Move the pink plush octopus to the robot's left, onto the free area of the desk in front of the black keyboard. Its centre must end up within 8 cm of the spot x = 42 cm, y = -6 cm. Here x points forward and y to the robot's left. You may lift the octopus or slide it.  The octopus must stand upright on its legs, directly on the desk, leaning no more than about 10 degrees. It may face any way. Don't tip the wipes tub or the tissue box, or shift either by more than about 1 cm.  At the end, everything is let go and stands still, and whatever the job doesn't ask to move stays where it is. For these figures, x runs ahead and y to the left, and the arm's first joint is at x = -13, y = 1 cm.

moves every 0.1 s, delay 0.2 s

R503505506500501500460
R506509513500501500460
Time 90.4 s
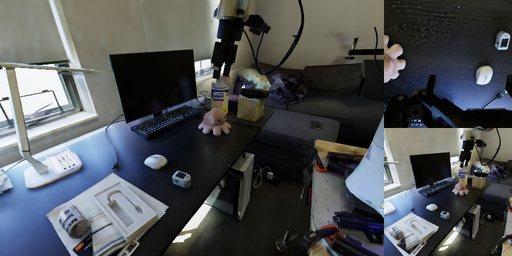C526 R520530402483599500452492413088e622429332

R510518524501503500463
R514524534502504500472
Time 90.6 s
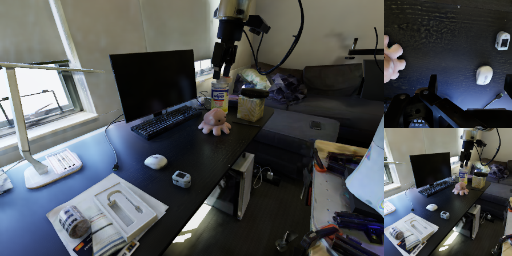C526 R521531402484599500452492413075e622429333

R514524533502503500482
R515527535503504499491
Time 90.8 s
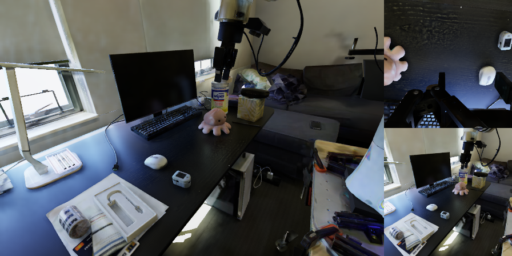C526 R522533406484599501449492414057e620428334

R516528536503505500500
R517530538503505500500
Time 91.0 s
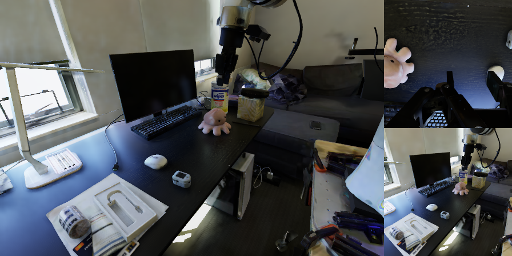C526 R524537410484599501447493415048e618428336

R515524531503504500500
R515525531503504499500
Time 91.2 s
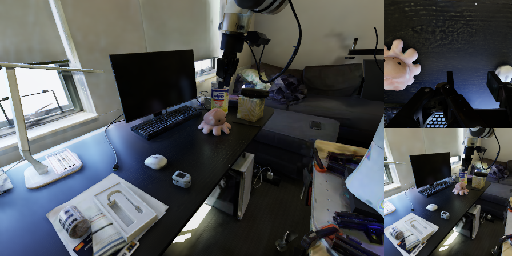C526 R526541415484599503444493417048e615428338

R514525532503505499500
R516528536504506499500
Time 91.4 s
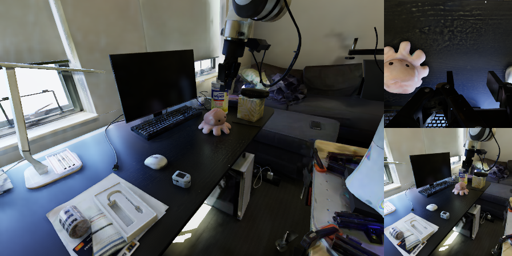C526 R528544420485599504442494419048e613428341

R513523531503505499500
R513525532503505499500
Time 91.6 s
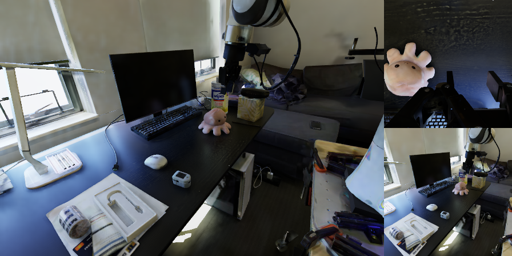C526 R530548424485599505439495421048e610429343

R512526535503505500500
R513529539504505500500
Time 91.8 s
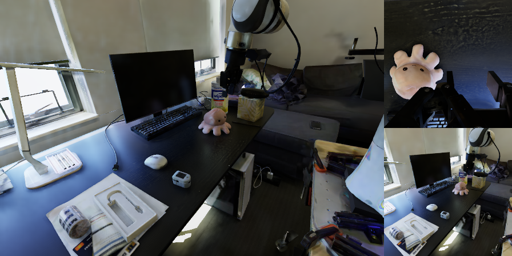C526 R532552428486599507437496423048e608429345

R511523532503504500500
R510526532502504500500
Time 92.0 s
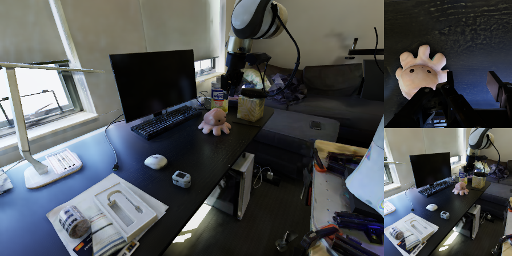C526 R534556432487599509435498424048e605430348

R509528533502504500500
R510530536502504500500
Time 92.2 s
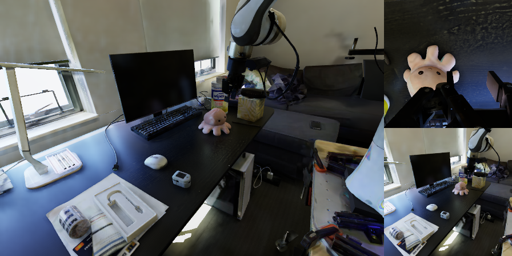C526 R536560436488599510433499426048e602431351

R508526531502503500500
R507525528
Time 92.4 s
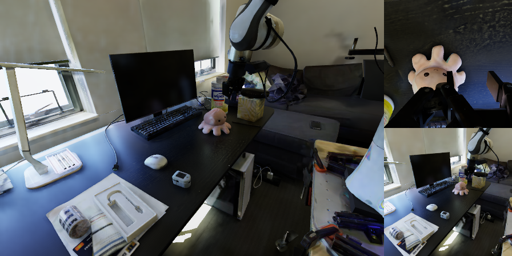C526 R537564440488599511431499428048e598432354

R505523524
R504520522
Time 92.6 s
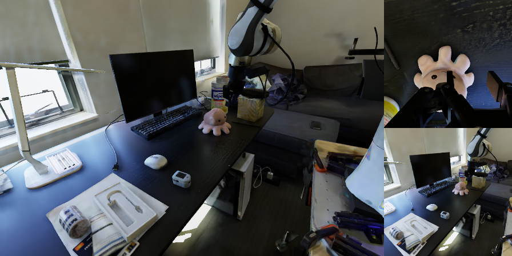C526 R538568444489599511430500429048e595434357

R503518520
R502515517
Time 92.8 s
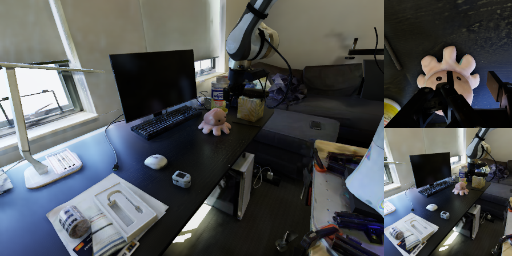C526 R539571446489599511430500429048e593435360

R500512513
R499510510
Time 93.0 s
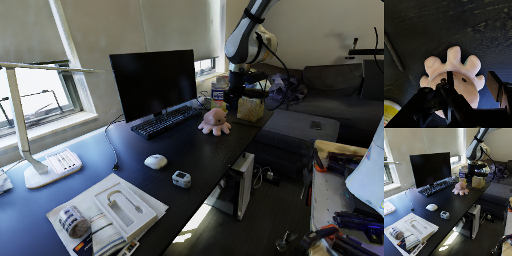C526 R540574448489599511430500429048e591437362

R498509509
R498509508
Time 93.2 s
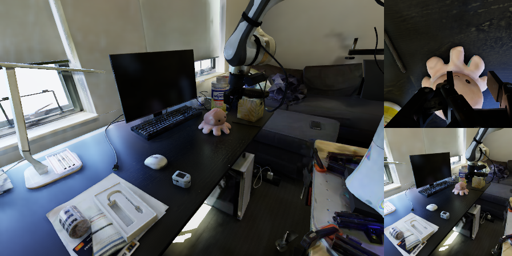C526 R540575449489599511430500429048e589437363

R499509508
R499508507
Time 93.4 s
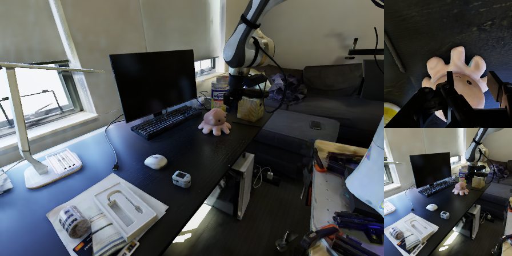C526 R540577450489599511430500429048e588438364

R499505506
R499502505
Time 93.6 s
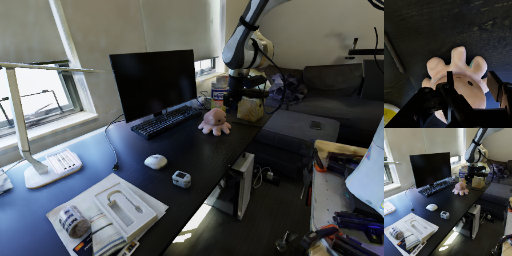C526 R540578450489599511430500429048e588439365

R499500505
R499499504
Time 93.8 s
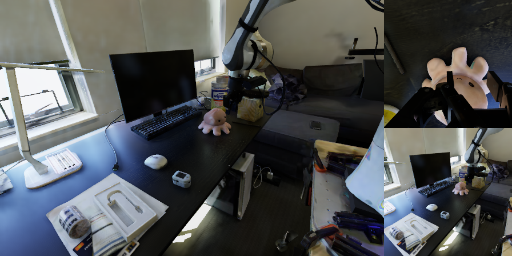C526 R540579451489599511430500429048e587439366

R500500503
R500500502
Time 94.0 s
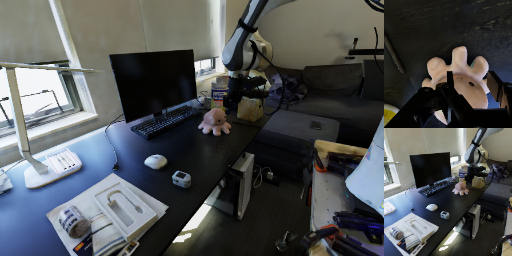C526 R540579451488599512430500429048e587439366

hold
hold
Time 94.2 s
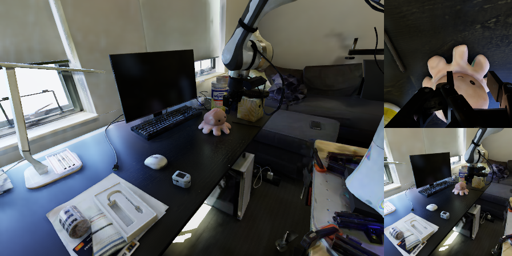C526 R540578452488599512430500429048e587439366

hold
hold
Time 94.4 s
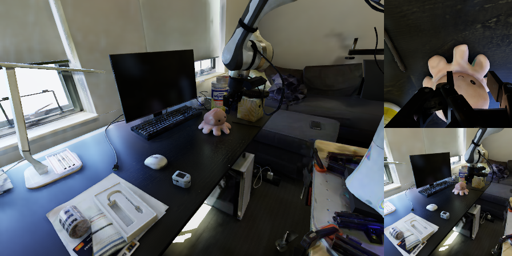C526 R540579452488599512430500429048e587439366

R500509500
R500517500
R499531502
R498542503
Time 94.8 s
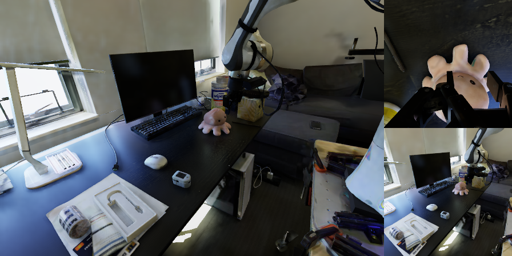C526 R539580452487598512430500429048e587440367

R498535504
R496536506
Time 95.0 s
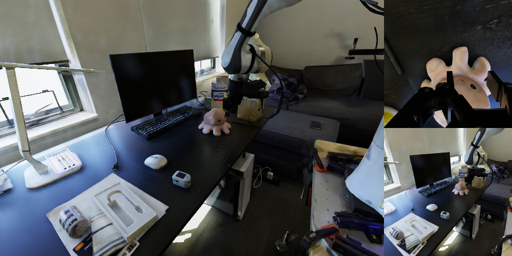C526 R539585451487598512430500429048e585442369

R495533507
R494530507
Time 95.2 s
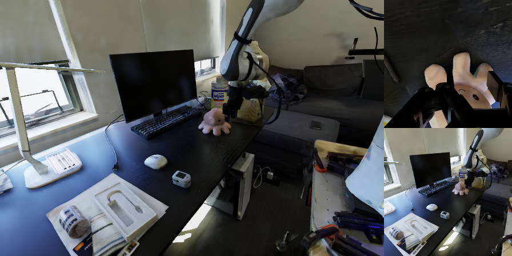C526 R539591452488599512430500429048e582445373

R496521506
R497518505
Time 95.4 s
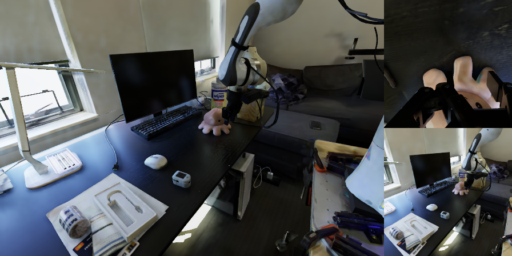C526 R539595452488599512430500429048e580448375

R497515505
R496514504
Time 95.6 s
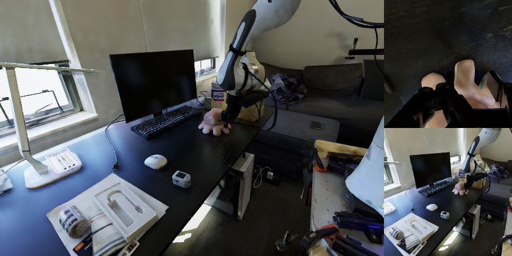C526 R538599453488599512430500429048e579450378

R497513504
R497509503
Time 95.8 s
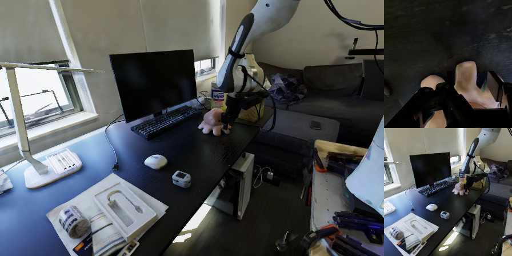C526 R538601453488599512430500429048e578452379

R498508503
R498508502
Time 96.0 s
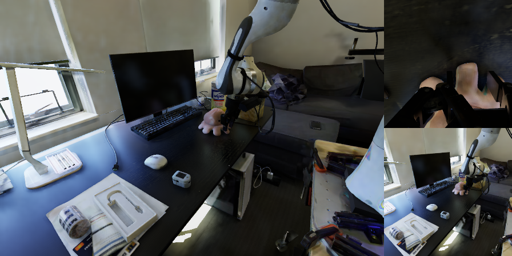C526 R538603453488599512430500429048e577453380

R498508502
R498507502
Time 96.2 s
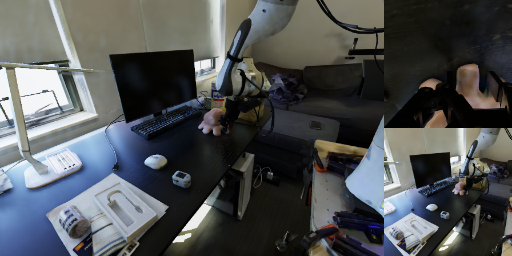C526 R537604454488599512430500429048e577454381

R499506502
R499505502
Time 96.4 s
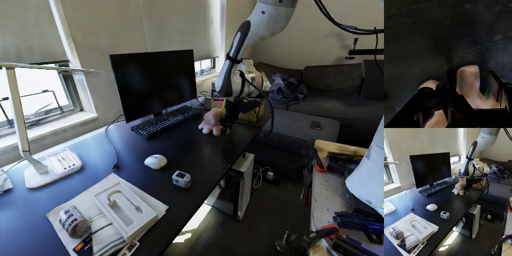C526 R537605454488599512430500429048e577455382

R499503501
hold
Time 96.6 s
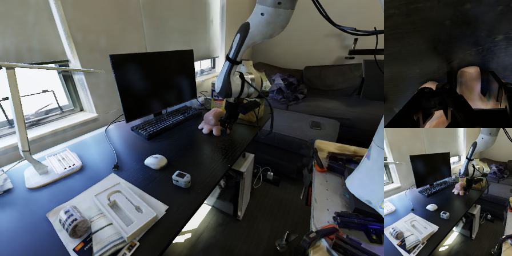C526 R537606454488599512430500429048e576455382

hold
hold
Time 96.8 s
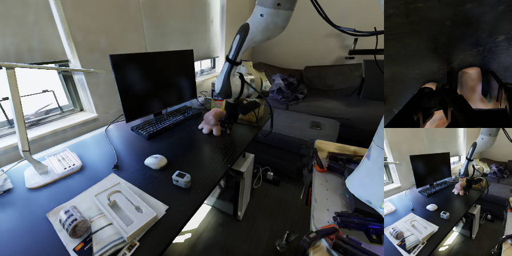C526 R537606454488599512430500429048e576456383

hold
R500499500500500500460
R500500500500500500460
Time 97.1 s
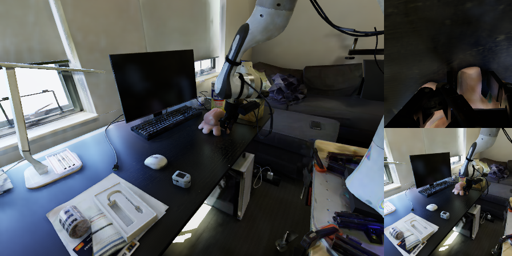C526 R537606454488599512430500429048e576456383

R500500500500500500460
R500500500500500500465
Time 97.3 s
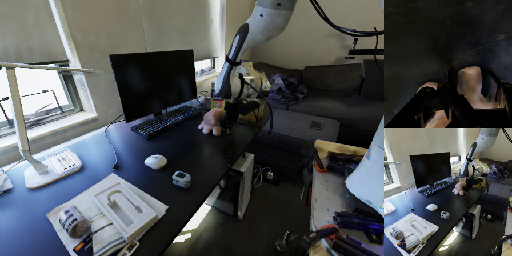C526 R537606454488599512430500429035e576456383

R500500500500500500467
R500500500500500500467
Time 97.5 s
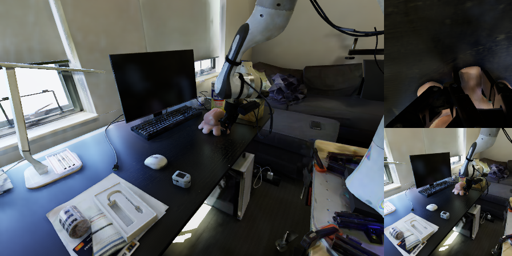C526 R537606454488599512430500429032e576456383

R500500500500500500467
hold
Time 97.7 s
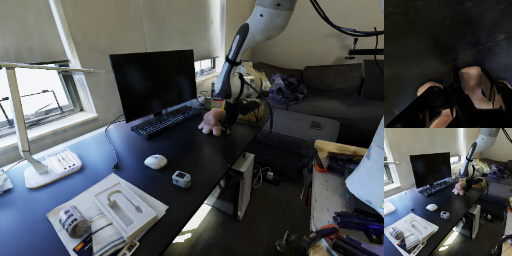C526 R537606454488598512430500429032e576456383

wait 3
R500494500
R500488500
R500477500
R501465499
R502467498
R503474494
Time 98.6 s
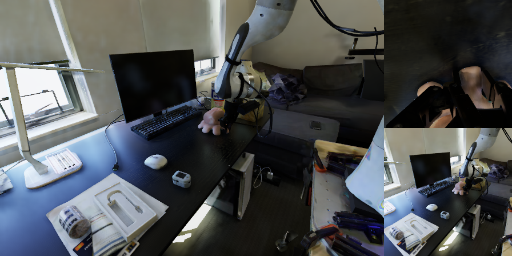C526 R536604456487598513430501429032e577455382

R505483490
R506489488
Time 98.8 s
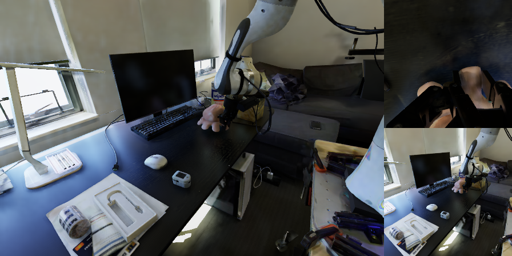C526 R535600457486598514430500429032e577453381

R507492488498500498490
R506492489
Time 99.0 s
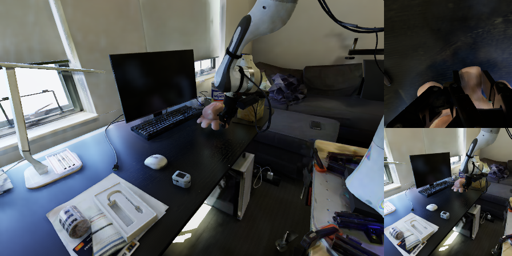C526 R535600457486598514430500429032e578452380

R504492491
R503492494
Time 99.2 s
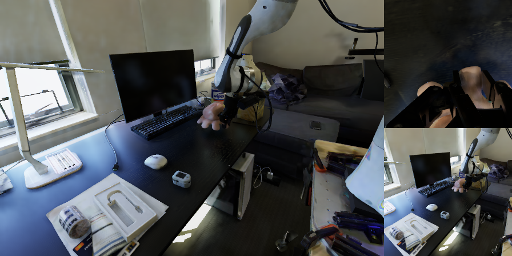C526 R536599456487598513430501428032e578452379

R501495497
R501498499
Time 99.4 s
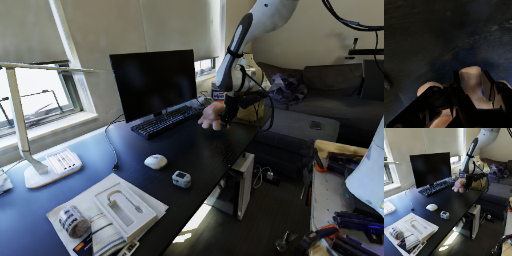C526 R537598454488598513430500428032e578451378

hold
R500502502
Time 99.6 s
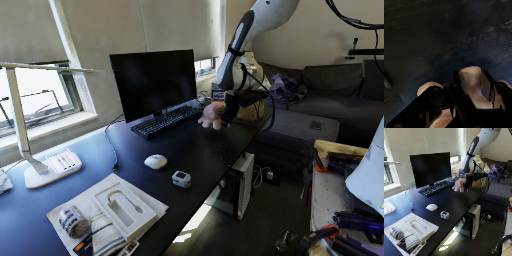C526 R537597454488598512430500429032e579450377

R499502502
R499502502
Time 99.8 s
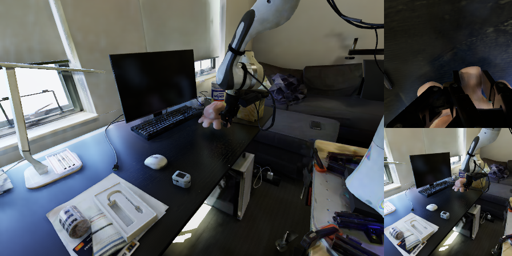C526 R537597454488598512430500429032e579450377

R499502502
R499502502
R499502502
R499502502
R499502502
R496501495
R494500488
R489499474500501500490
R486497462
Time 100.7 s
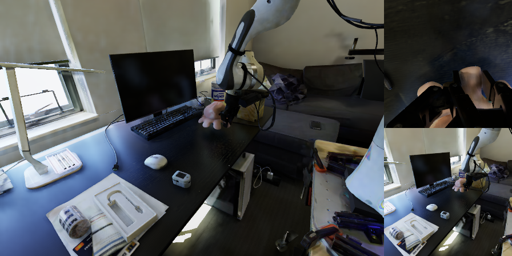C526 R537597453488598512430500429032e579450377

R489495466501502500490
R490491463502503500490
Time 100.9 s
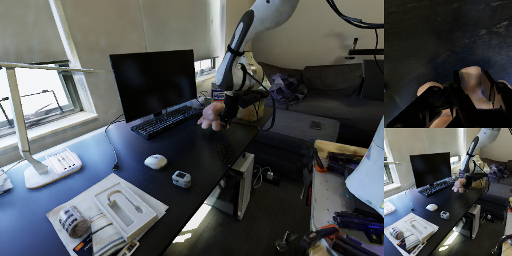C526 R534598449488599511430499429032e577449375

R491489461502504501490
R491489458502504501490
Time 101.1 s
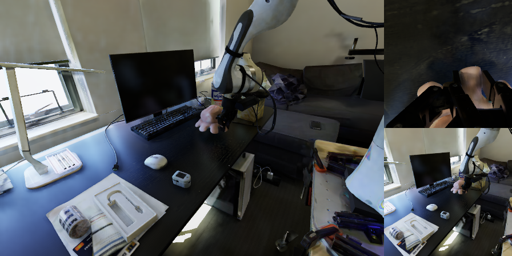C526 R532599443489599511429499429032e576449373

R490489455502504501490
R490490453502504501490
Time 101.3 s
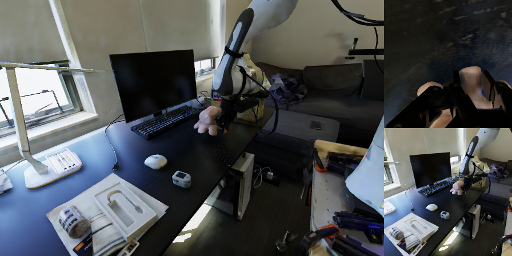C526 R529598437489599511428499431032e575447370

R490490454503504501490
R490492454503504501490
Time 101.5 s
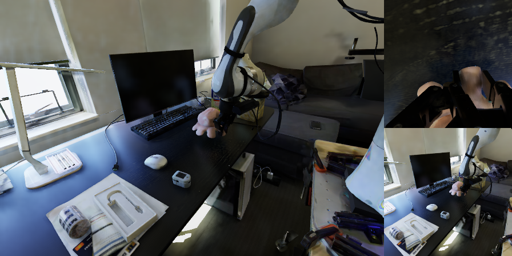C526 R527598430489599511427499432032e574446366

R490493454502503501490
R490494456502503501490
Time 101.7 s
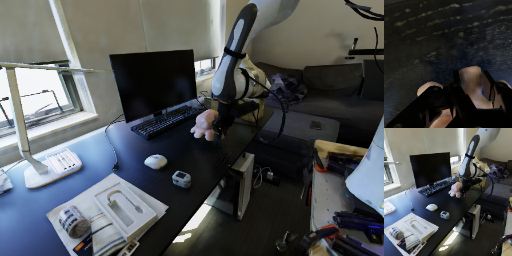C526 R525598423490599511425500433032e573445362

R491499461502503501490
R492502467502502501490
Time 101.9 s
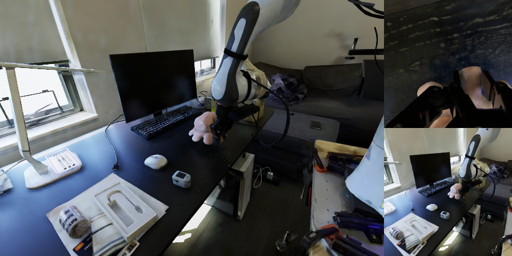C526 R522598416490599511425500434032e572444359

R494504474502501502490
R498502485502501502490
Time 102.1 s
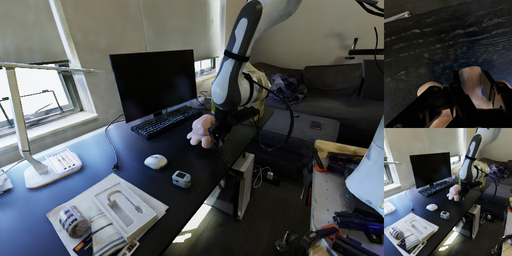C526 R520599410490599511424500435032e571444356

R500506492502501502490
R500510496502502502490
